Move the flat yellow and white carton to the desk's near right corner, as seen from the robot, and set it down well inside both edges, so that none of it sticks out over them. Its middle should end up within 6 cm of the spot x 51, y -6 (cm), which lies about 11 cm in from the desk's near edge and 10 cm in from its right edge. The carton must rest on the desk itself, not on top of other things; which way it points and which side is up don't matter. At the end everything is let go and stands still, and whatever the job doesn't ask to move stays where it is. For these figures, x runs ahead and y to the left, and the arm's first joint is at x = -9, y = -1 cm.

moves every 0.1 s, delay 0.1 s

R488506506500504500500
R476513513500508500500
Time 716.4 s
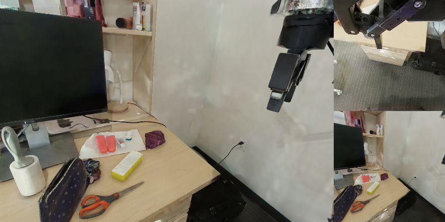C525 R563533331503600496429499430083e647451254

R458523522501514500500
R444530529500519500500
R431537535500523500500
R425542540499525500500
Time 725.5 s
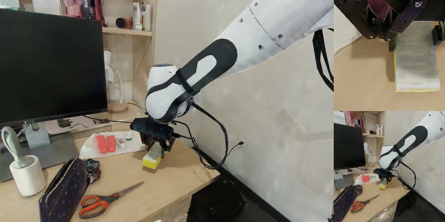C525 R506612384501600500407501536050e578482317

R568506500
R556512499
R545514500
R529512501
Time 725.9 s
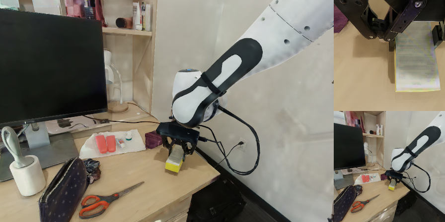C525 R525617384502600499406502535050e585476317

R518509502
R507503503
R501498504
R498496505
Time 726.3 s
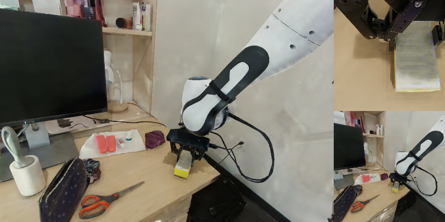C525 R531621383502600499406502535050e586476318

R497494506
R497494506
R497494506
R497495505
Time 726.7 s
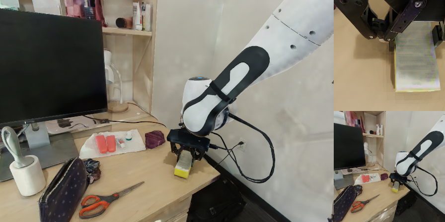C525 R531620384501600500406501535050e586476318

R498497503
R498499501
hold
R498501499
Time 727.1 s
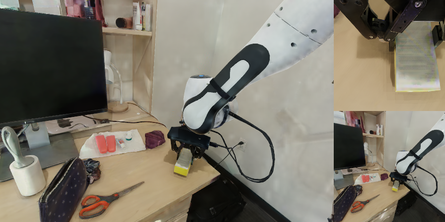C525 R530619385500600500406500535050e586475318

hold
hold
hold
hold
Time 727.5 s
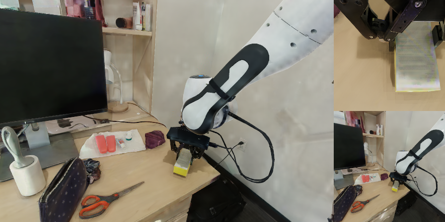C525 R530620384500600500406500535050e586476318

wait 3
R500504500
R500507500
R500510500
R500513501
R499513501
R499513501
R498510502
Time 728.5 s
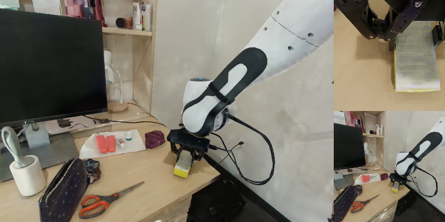C525 R531622384500600500406500535050e585476318

R498507502
R497504503
R497503503
R497503503
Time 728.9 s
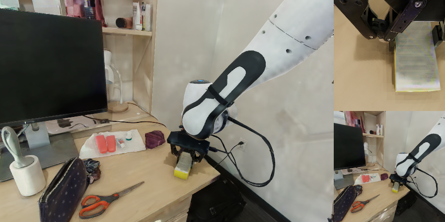C525 R530623384500600500406500535050e585477319

R497503503
R497503503
R497502503
R498502502
R499502501
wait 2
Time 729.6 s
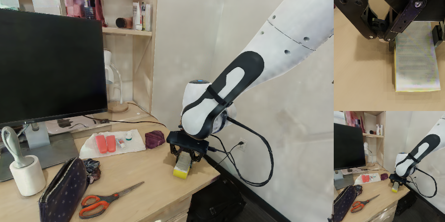C525 R530623385500600501406500535050e585478319

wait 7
R500502500499500500533
R500502500499500500533
R500502500499500500533
R500500500499500500526
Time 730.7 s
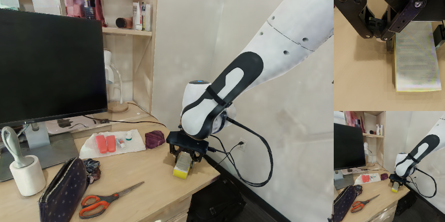C525 R530625385500600500407500536066e584478319

R500497500500500500518
R500494499500500500509
R501494498
R502495498
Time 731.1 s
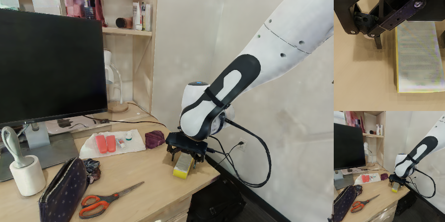C525 R529625385500600500407500536083e584479320

R502495497
R502495497
R502496497
R503497496
R504499496
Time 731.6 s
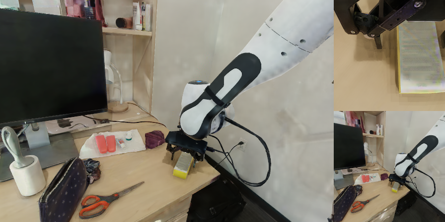C525 R529624385500600501407499536083e584478319

R504485496
R503470498
R503450498
R504436497
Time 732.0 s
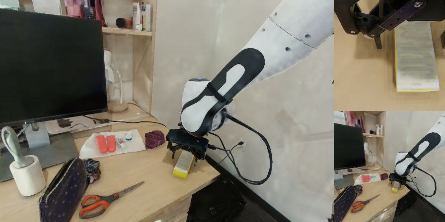C525 R529616385500600500407500536083e587473316

R507437494
R510444492
R509465493
R508484496
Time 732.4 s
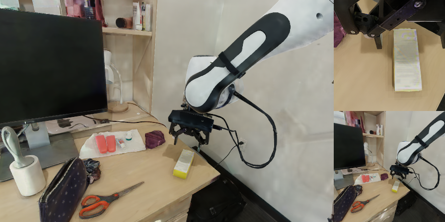C525 R530600383499600499407500536083e592466311

R505497499
R504504501
R502504503
R501503504
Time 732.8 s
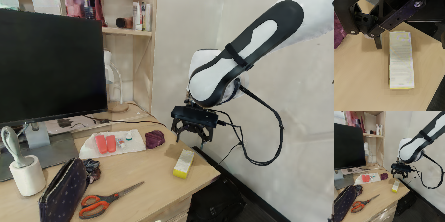C525 R532599382500600499407500536083e594464309

R500502505
R499502504
R498502503
R497502503
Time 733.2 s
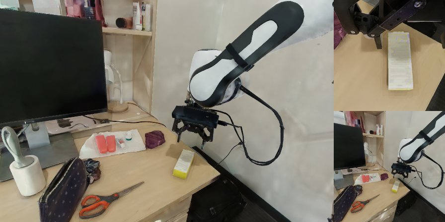C525 R532599382500600499407500536083e594464309

R497502503
R498502503
R498502504
R498501504
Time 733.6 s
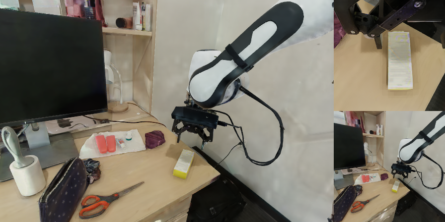C525 R532599382500600499406501535083e593464309

R498501503
R498500502
hold
hold
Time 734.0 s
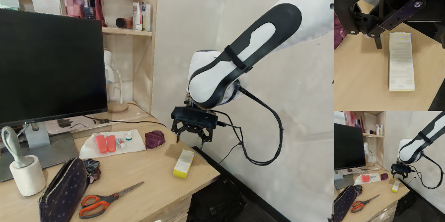C525 R532600383500600500406500535083e593465309

hold
hold
hold
hold
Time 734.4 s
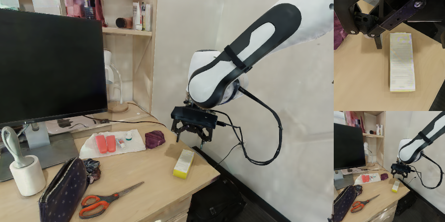C525 R531600383500600500406500535083e593465309

hold
hold
hold
hold
